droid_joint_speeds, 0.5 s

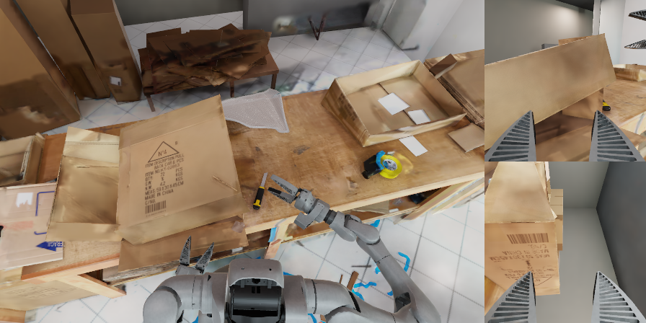R joints -89 -69 22 -123 -29 34 -9, 436 -83 319, 52 85 1, -1 -1 100, 95. L joints 133 -3 -10 -129 -9 -37 -25, 240 207 138, 96 -24 -13, -24 -97 0, 94. Camera -106 42 1309, 55 0 -84, 3 -100 2

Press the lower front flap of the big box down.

done
